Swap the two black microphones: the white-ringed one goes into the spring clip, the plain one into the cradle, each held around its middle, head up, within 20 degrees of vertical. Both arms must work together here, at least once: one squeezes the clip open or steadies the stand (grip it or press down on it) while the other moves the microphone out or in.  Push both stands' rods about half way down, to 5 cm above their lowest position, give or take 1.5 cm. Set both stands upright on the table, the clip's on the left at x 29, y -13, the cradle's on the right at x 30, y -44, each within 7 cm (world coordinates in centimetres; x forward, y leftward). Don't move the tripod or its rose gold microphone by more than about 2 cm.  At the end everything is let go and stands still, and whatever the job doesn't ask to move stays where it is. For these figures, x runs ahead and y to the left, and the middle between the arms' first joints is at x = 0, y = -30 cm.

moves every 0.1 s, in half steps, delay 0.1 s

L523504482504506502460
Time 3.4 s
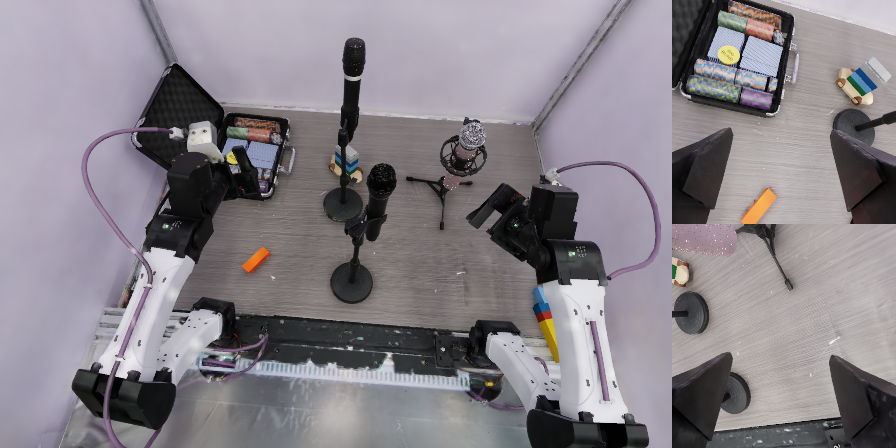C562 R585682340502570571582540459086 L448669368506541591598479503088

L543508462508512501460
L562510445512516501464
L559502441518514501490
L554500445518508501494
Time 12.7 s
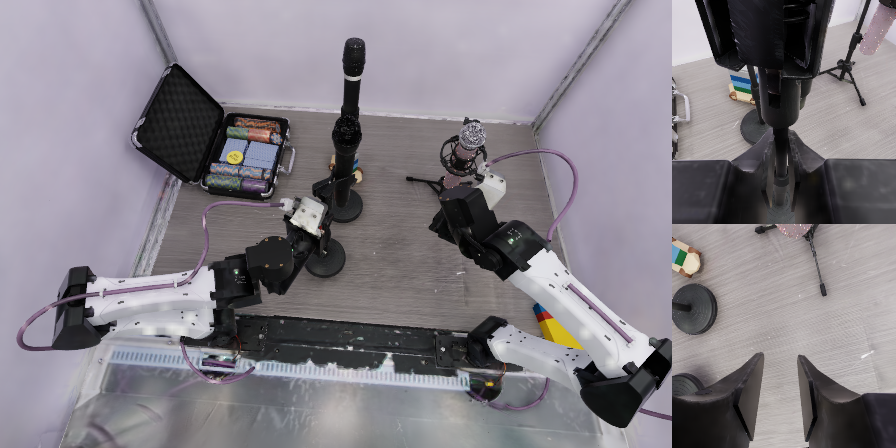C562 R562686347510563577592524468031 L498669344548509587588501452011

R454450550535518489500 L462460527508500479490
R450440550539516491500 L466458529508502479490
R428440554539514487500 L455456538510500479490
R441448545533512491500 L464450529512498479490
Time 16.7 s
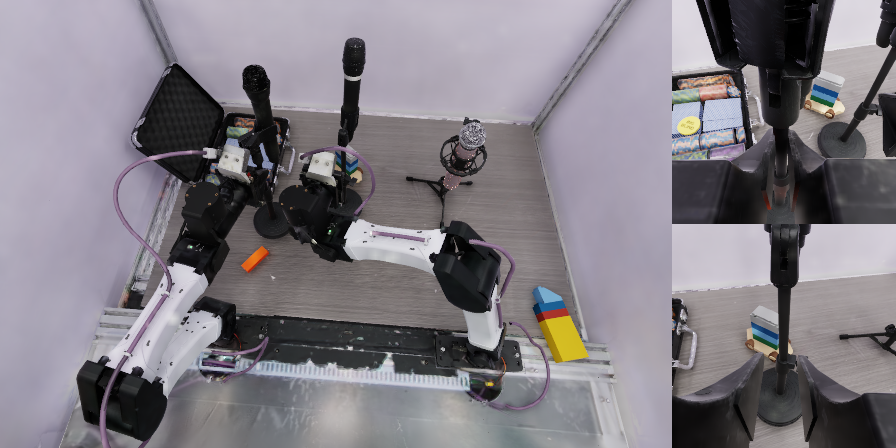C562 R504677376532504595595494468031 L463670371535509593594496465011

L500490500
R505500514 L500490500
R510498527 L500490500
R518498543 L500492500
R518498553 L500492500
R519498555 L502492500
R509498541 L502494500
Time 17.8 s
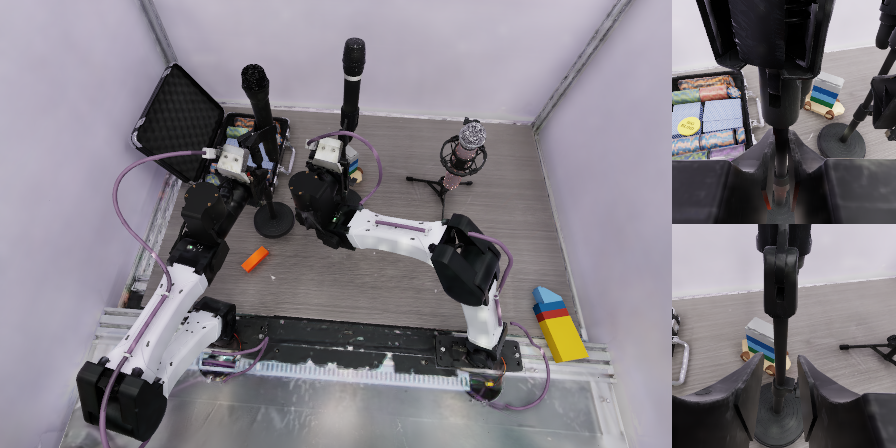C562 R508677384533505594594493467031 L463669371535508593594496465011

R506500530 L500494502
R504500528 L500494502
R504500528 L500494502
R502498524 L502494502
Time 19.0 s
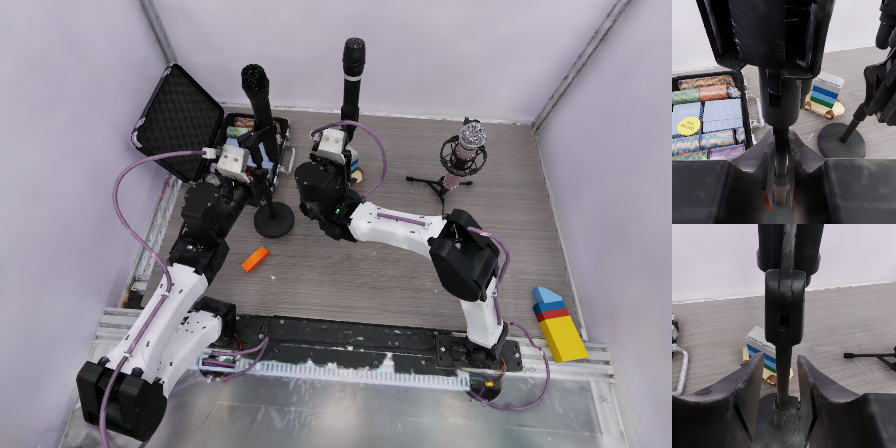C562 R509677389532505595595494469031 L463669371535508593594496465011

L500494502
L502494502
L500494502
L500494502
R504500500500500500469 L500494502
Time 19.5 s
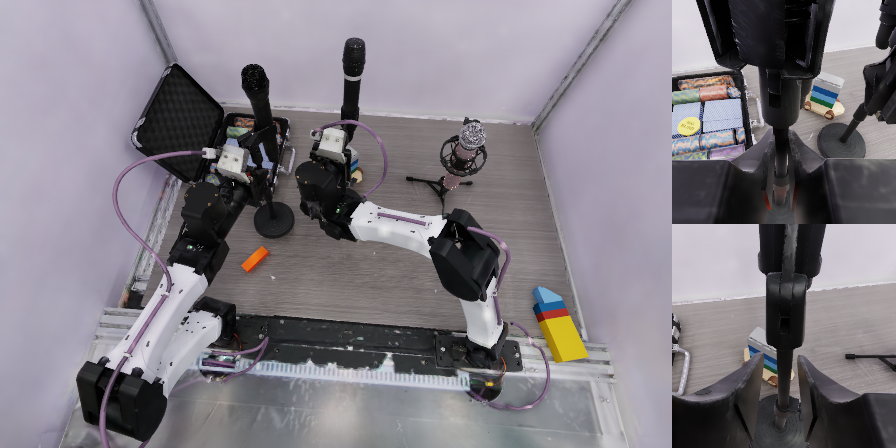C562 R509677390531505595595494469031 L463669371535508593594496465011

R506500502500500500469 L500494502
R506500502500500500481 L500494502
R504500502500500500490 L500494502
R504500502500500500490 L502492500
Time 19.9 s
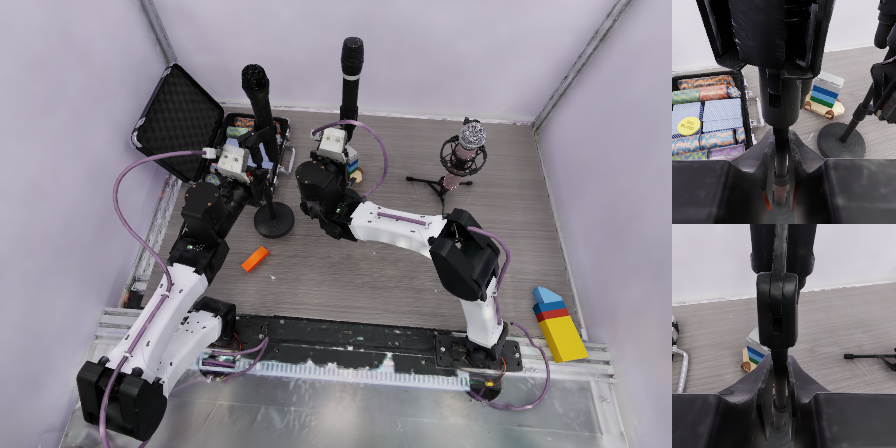C562 R510677390532505595595494468011 L463670371535509593594496465011

R504500500500500500490 L502492500
R504492500502500502490 L500492500
R504486502504500506490 L500492500
R504470502507500507490 L500492500
R504456500509500511490 L500492500
R504440500509502511490 L500492500
R504424498509502513490 L500492500
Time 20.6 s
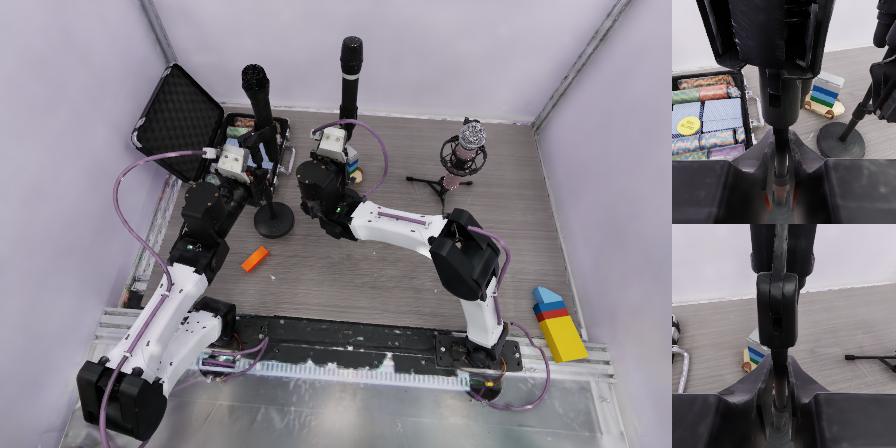C562 R509677390531505595595494469011 L463670371535509593594496465011

R504410498509502513490 L500492500
R506400498509502513490 L500492500
R506394498513504517490 L500492500
R508390497514504521490 L500492500
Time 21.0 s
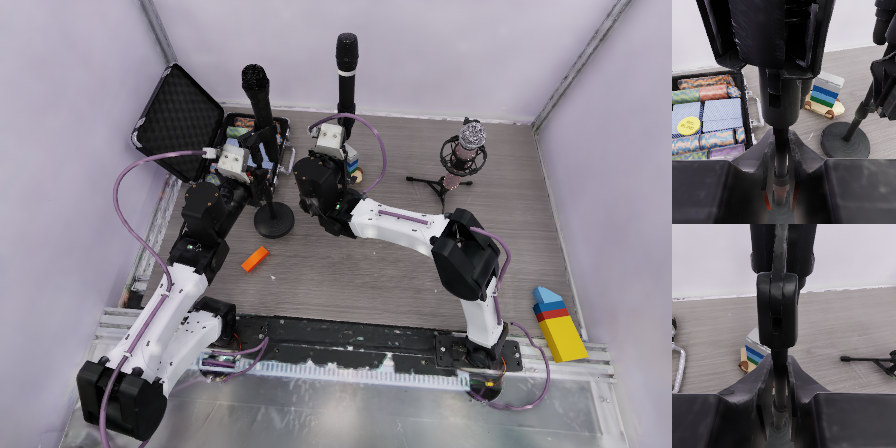C562 R509675390531506595595490470011 L463670371535509593594496465011

R535396481516502521490 L504494502504492500490
R561402465516498521490 L510496503504484500490
R565410463516498521490 L508496503504484500490
R586408451516500521490 L505498508504474500490
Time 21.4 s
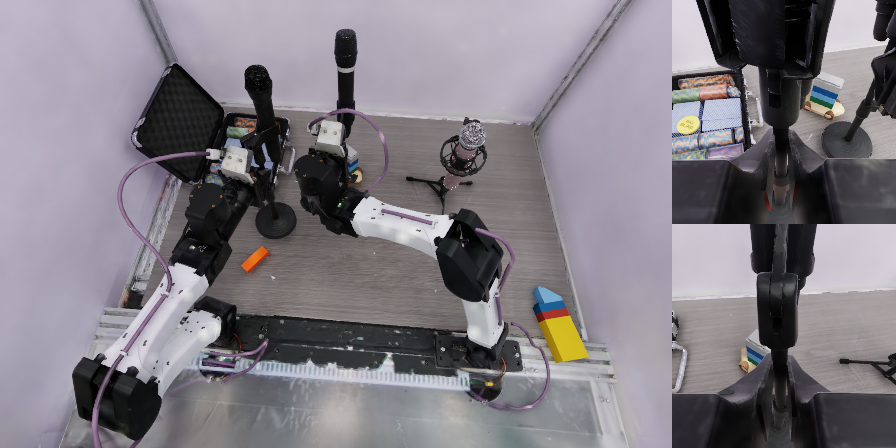C562 R510674389529507596595488472011 L465669370534508594594497466011

R590402450518500525490 L499504512502464500490
R588410447520498526490 L495506516502458502490
R590418444518498525490 L497508514502456502490
R588426447520498524490 L491504515504452502490
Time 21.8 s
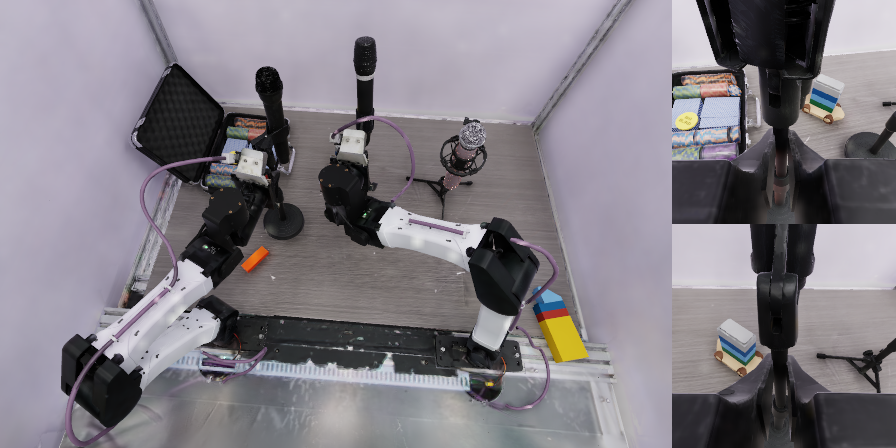C562 R522674383527508596596485475011 L470670370526508596597498474011

R582432451518496525490 L485498515504450500490
R584440449518496523490 L485496513504446500490
R584446451518496521490 L487494511504446500490
R575448456518496521490 L487490509506450500490
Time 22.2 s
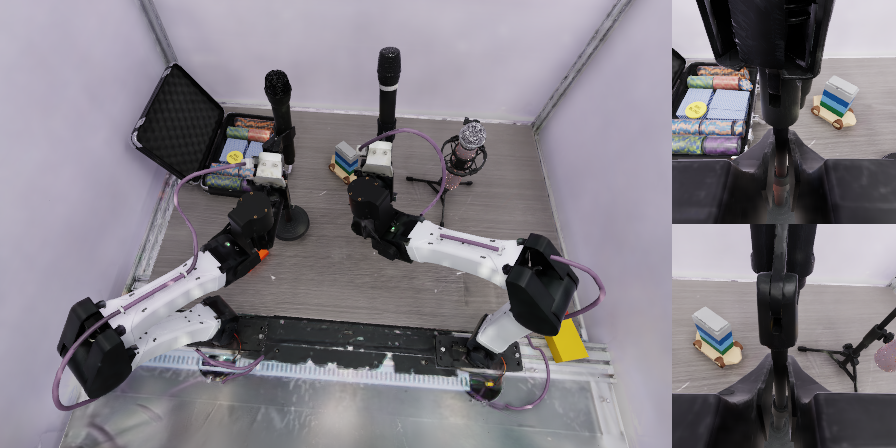C562 R533674376523509597596485478011 L473673371509509599600500491011

R556466467516498519490 L491496509506448498490
R536480479515500517490 L495504506504444500490
R519492486516500519490 L496524504500448502490
R513504491515500517490 L490542501498456504490
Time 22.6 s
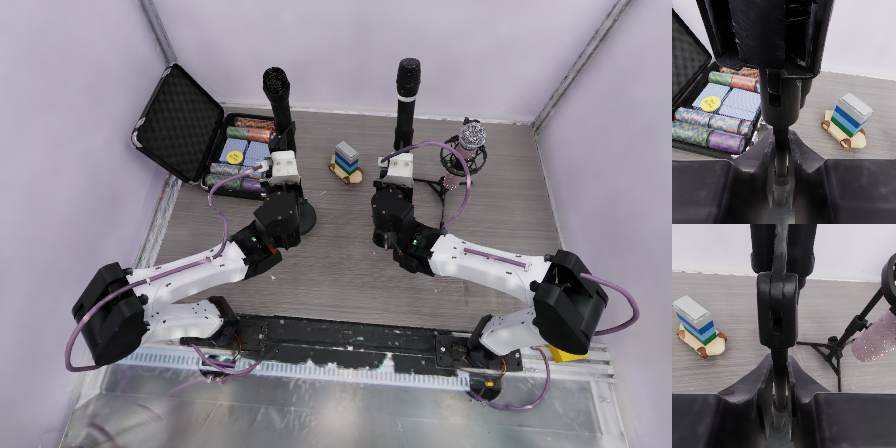C562 R541676372522509597597486480011 L475672373488505599599497512011

R511516491507500507490 L482548495497470506490
R509526491500500500490 L478548496495480508490
R509534489493500493490 L478550496493486513490
R509538489493500491490 L481554493489492517490
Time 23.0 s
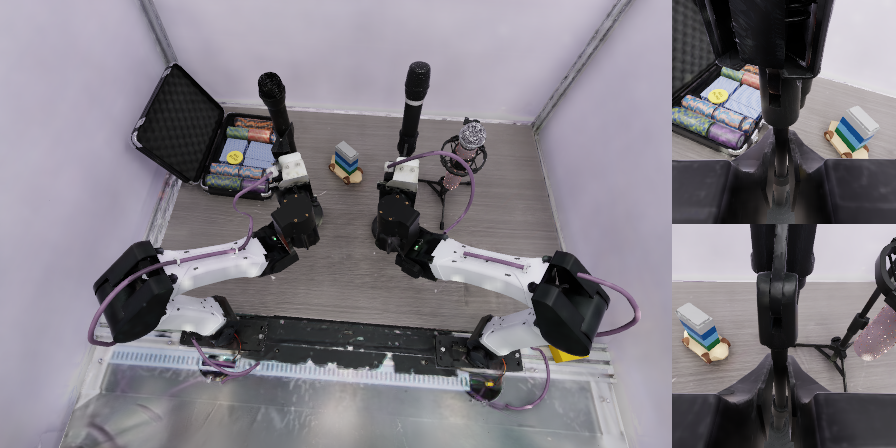C562 R542677371522506597597491479011 L476673373475502597596490525011

R509538489493500491490 L483566493484496523490
R509538489493498491490 L483574491480500530490
R509536489491498491490 L483580491479500534490
R509536489491498489490 L485586491477500536490
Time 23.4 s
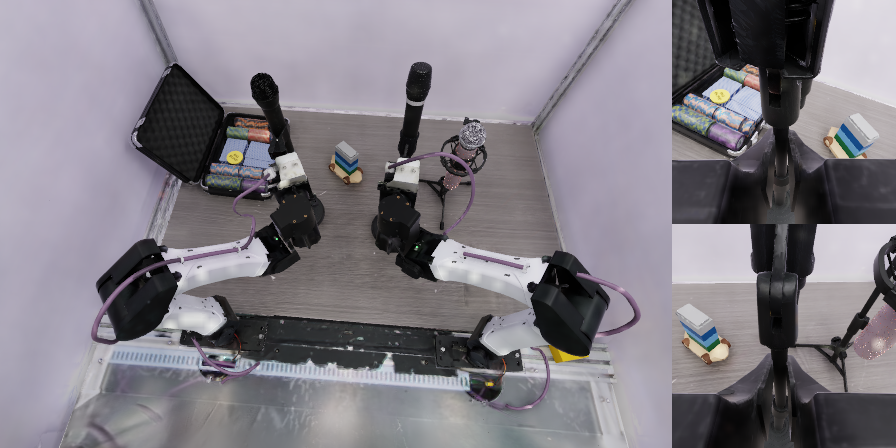C562 R542677371522506597597492479011 L475673373472501596595487528011

R509536489491498489490 L485584491475500536490
R509536489491498489490 L485582491475502536490
R507536491491498489490 L485574489477502534490
R505536494489498489490 L485574489477502532490
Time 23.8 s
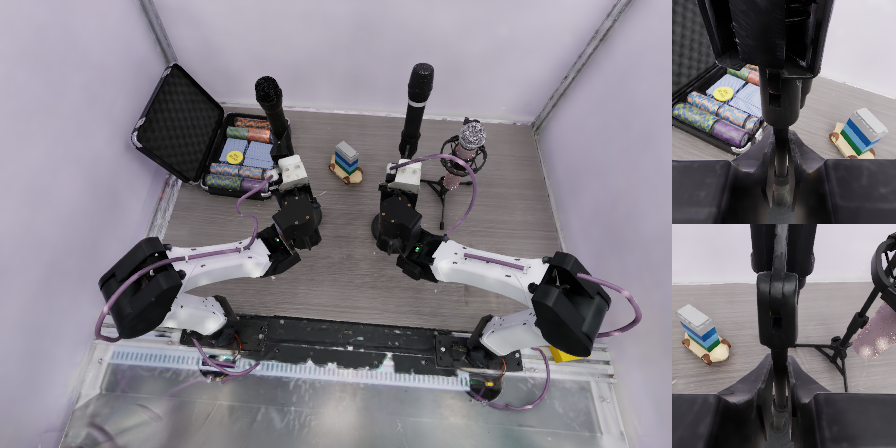C562 R543677371522505597597493478011 L475675373472502596595491528011

R503534494489498487490 L485574489479502532490
R502532496489498487490 L485572489479502532490
R502532496489498487490 L485572489479502532490
R502532496489498487490 L485568491479502532490
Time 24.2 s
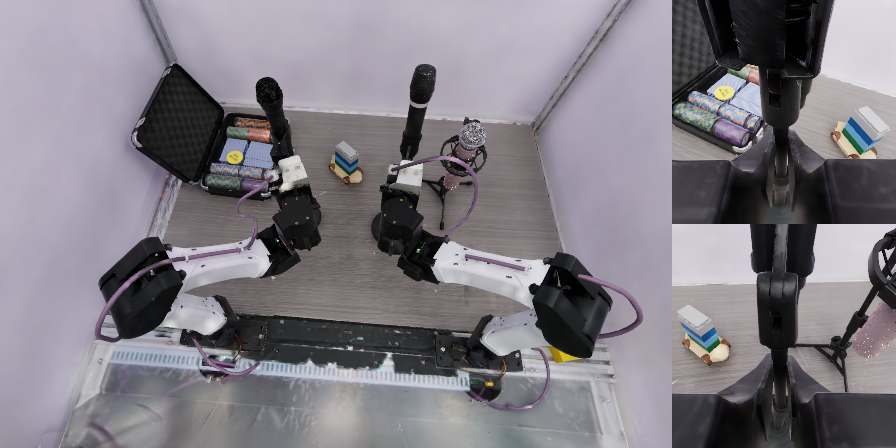C562 R543677371522505597597494478011 L475676373472503596596492528011

R502532496489498487490 L487562493480502530490
R502532496489498487490 L492548495482502526490
R502532496489498487490 L494536497486502519490
R502532496489498487490 L494534497488500519490
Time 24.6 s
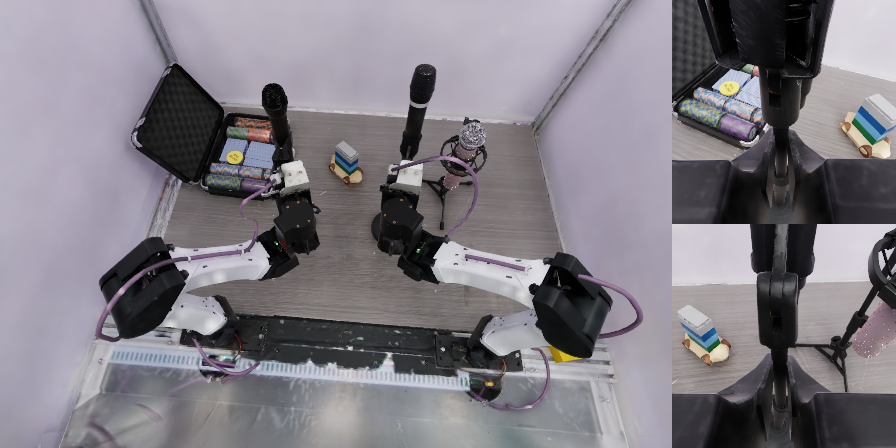C562 R543677371522505597597494478011 L474680372472504596596497528011

R502532496489498487490 L492534497487500517490
R502532496489498487490 L492534497487500517490
R502532496489498487490 L492534497487500517490
R502532496489498487490 L492532495487498517490
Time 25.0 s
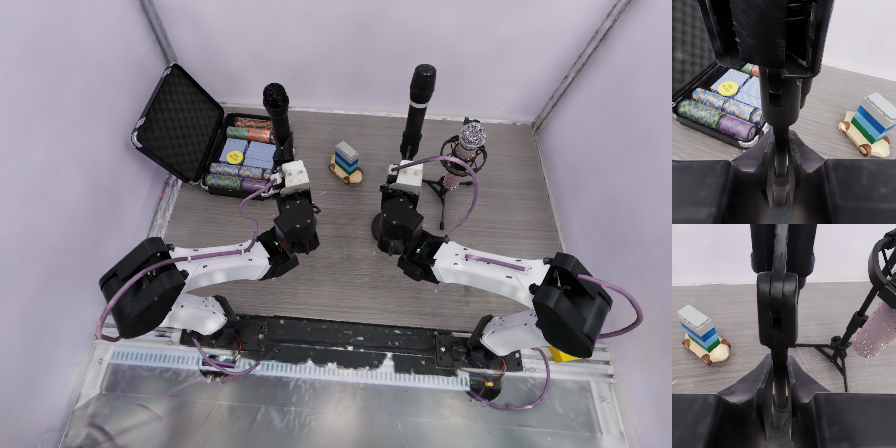C562 R543677371522505597597494478011 L474680372473504596596498527011

R502532496489498487490 L490532495487498517490
R502532496489498487490 L490532495487496517490
R502532496489498487490 L490532495487496517490
R507558491482498479490 L487552493482496526490
R513584489475498470490 L487570491477498534490
R517604485471498464490 L483590489473498538490
R517624483469496460490 L481610486471498540490
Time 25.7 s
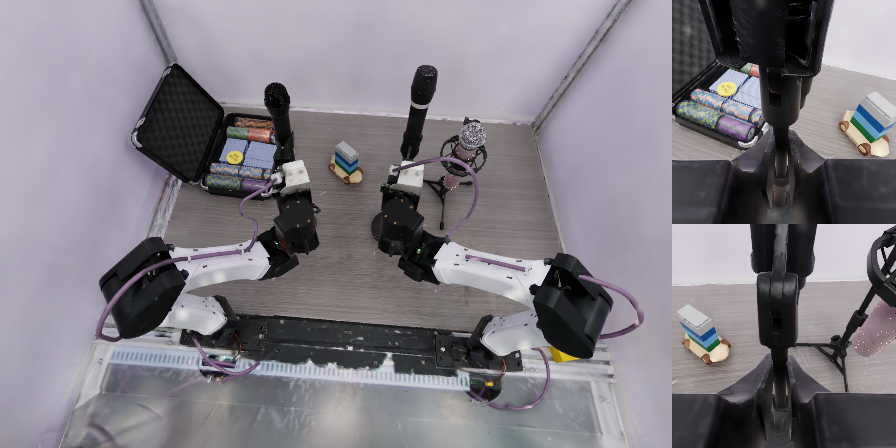C562 R543678370522505597597494478011 L475680373474504596596498526011

R517626485469496458490 L481618486471498540490
R517624485471498460490 L479622484471498540490
R517618485471498460490 L479618484473498540490
R519612484473498460490 L479614484475498538490
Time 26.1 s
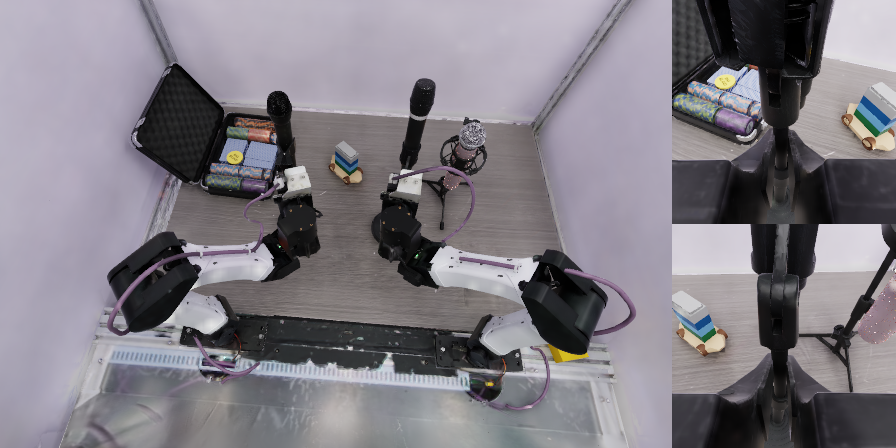C562 R544685370522506597598494479011 L475686373474505596596499526011

R519610484473498460490 L479612484475498538490
R519608482473496460490 L477610484475498538490
R519608482473496460490 L477594484475498538490
R519606482473498460490 L476586482475498540490
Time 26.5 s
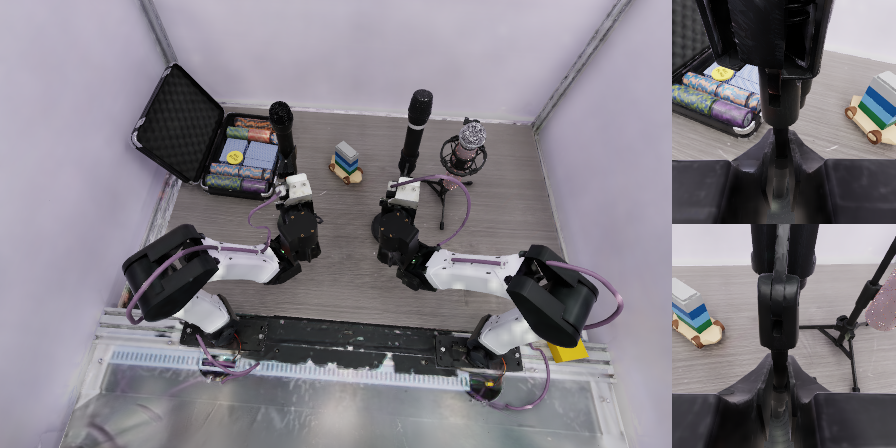C562 R544691369522507597598494479011 L475692373473505596596499527011

R519608482475498460490 L481570486477498532490
R521608482475498460490 L485554487482498526490
R521604482473498460490 L489538491486498519490
R523598482471498462490 L494522495491498511490
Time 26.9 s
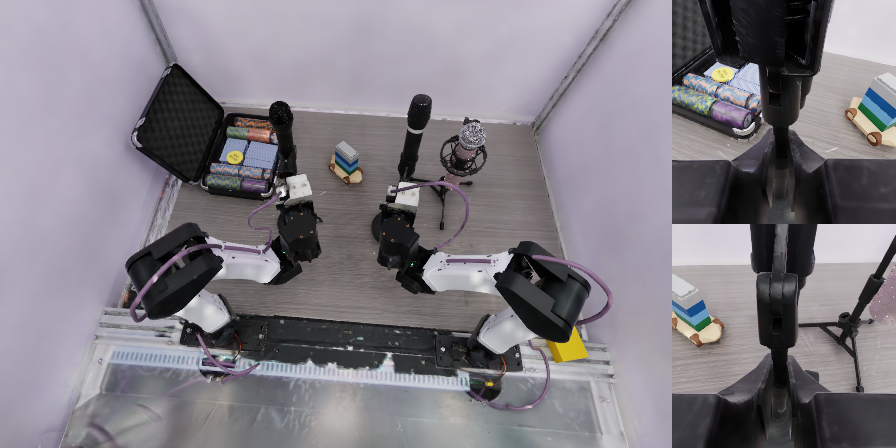C562 R544693369521505598598495479012 L475692373473504596596498527011

R517584485473498466490 L494522495491498511490
R513572487478500472490 L494522495491498511490
R511562489480500476490 L491524493489498513490
R511564491480500474490 L491524493489498513490
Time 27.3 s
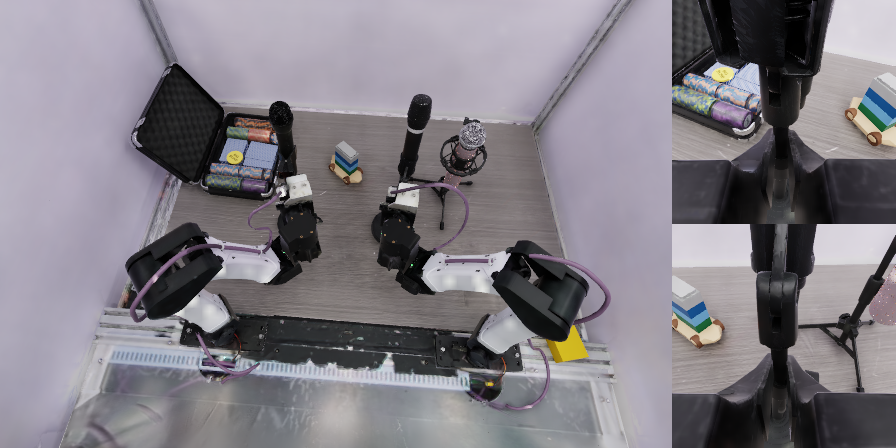C562 R544693370521504598598495479011 L475692373473504596596498527011

R509560491480500476490 L494524495491498513490
R507554493482500479490 L494522495491498513490
R505550494484500481490 L494522495491498513490
R506544496487500483490 L494522495491498513490
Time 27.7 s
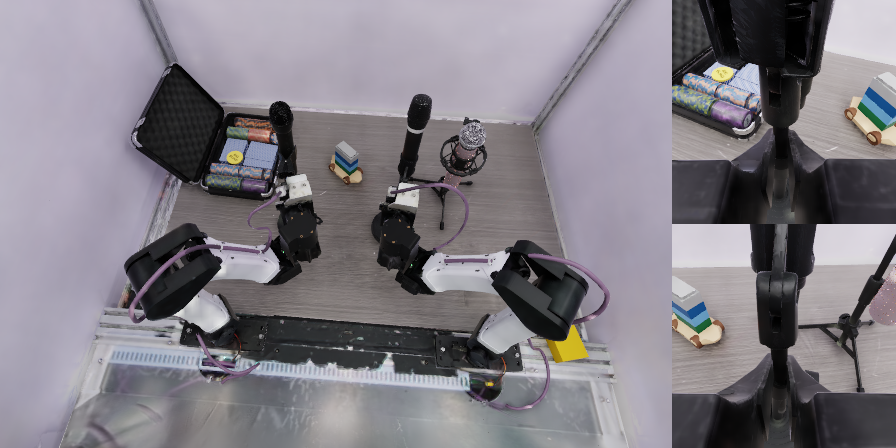C562 R544693370521504598598495479011 L475692373473504596596498527011

R504538496487500485490 L494522495491498513490
R502532498489500487490 L494522495491498513490
R502530498489500489490 L494522495491498513490
R502530498489500487490 L494522495491498513490
R502530498489500489490 L494522495491498513490
R502530498489500487490 L494522495491498513490
R502530498489500487490 L494522495491498513490
R502530498489500487490 L494522495491498513490
R502530498489500487490 L494522495491498513490
R502530498489500489490 L494522495491498513490
R502530498489500489490 L494522495491498513490
R500512498496500494540 L498506498497500506540
R500492500500500500540 L500492500500500500540
R500488500500500500536 L500488500500500500540
R502482500500502502505 L498482500502498500514
R499480482 L503480486502498498510
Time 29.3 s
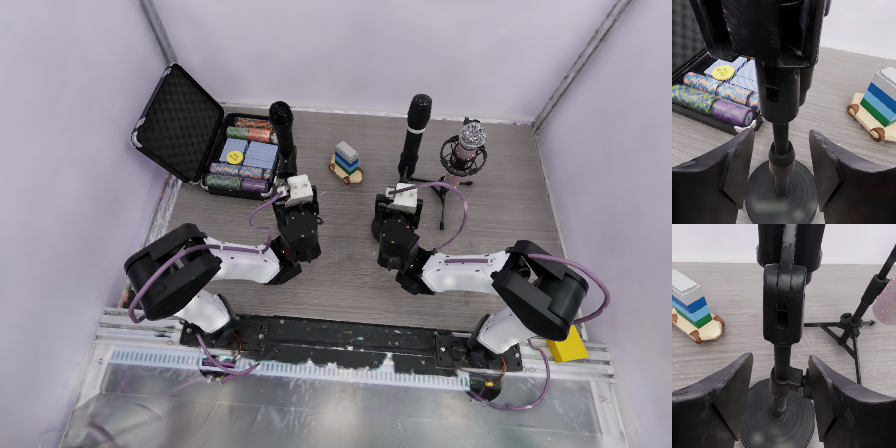C562 R544694369520505598598493481051 L475693373474506596596501526053

R495478466 L508478471504498498505
R481472445504494506500 L514468449504502498500
R468466428507484509500 L514462431502506498500
R465460441507476511500 L501440436502512498500
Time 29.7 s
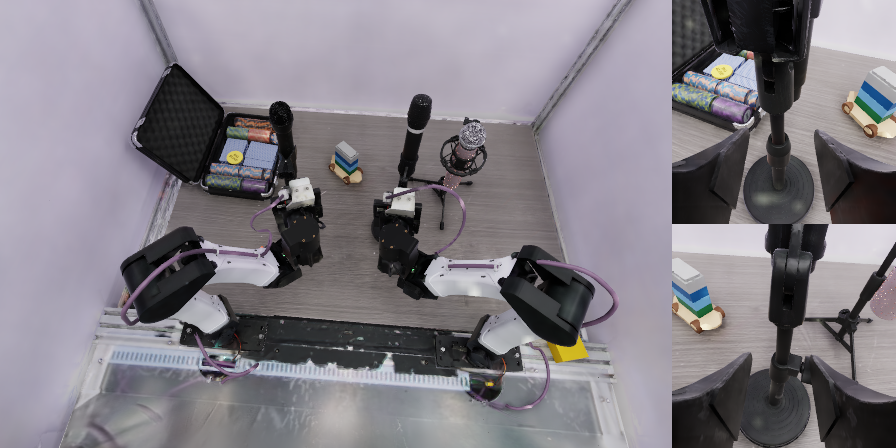C562 R542694365516507598598489485052 L477690369476505597597499524059

R467452461507472513500 L486424451500516502500
R472450482507474515500 L481432469498516504500
R463454487505468516500 L486434477497520510500
R455456488505464514500 L500432478495528512500
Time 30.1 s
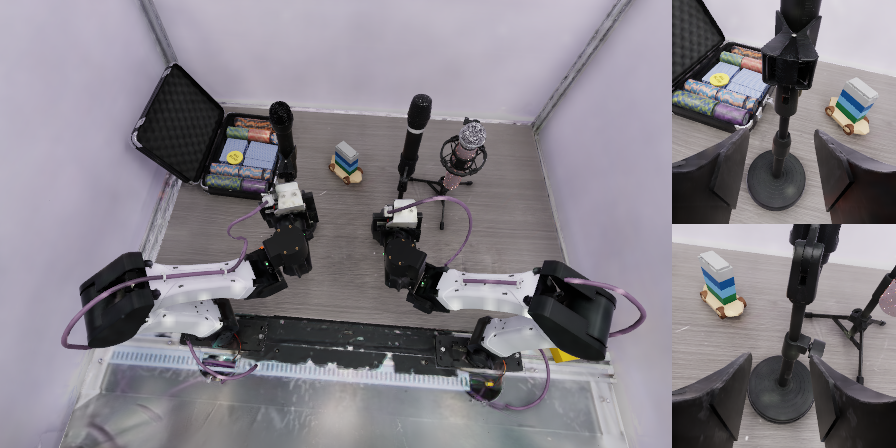C562 R539691358503507600599490498052 L475679361483503598598493518059

R455456488505464512500 L508428481497530510500
R447450490505458514500 L511442487498524506500
R441444493505454514500 L513470493499516508500
R432436504505448514500 L518494499497510510500
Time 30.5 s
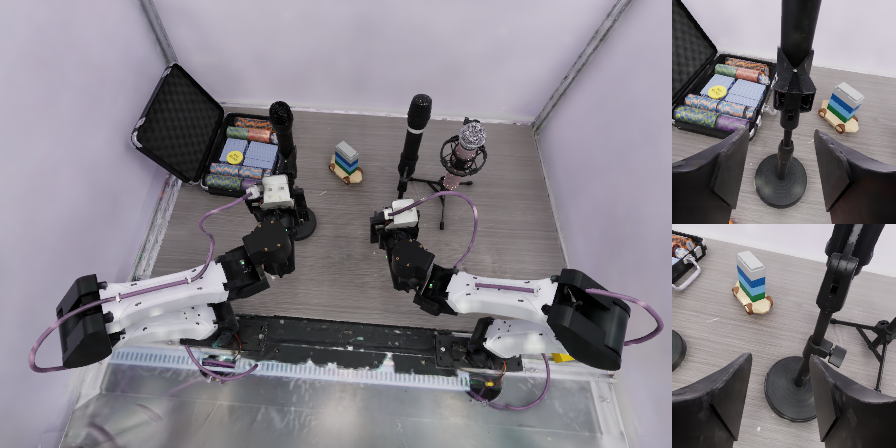C562 R533689357485508599598491516052 L473670358492504600600495508059

R427428512507446513500 L516492501498506506500
R418416525507444515500 L514486501
R406394530510442519500 L512480499
R397378537512440521500 L510480499
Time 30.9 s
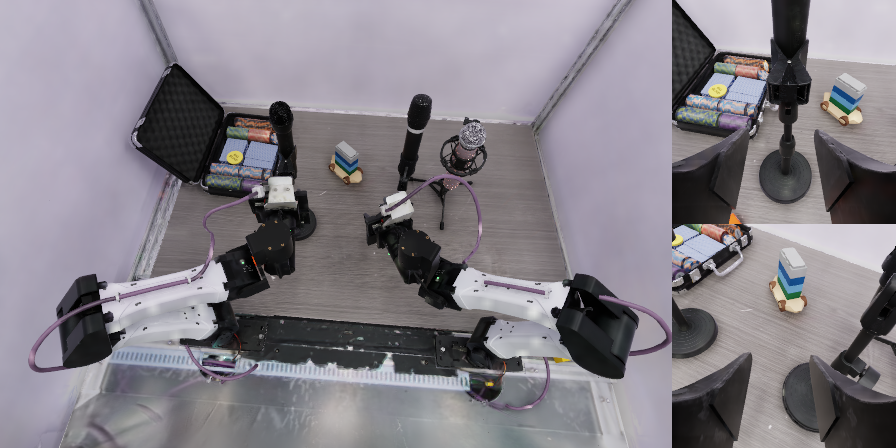C562 R525689358462513592592492539052 L474672358494505600600500506059

R395382537512438519500 L506482500
R394388535511438517500 L502490500
R398388534511438517500
R420396523513454517500
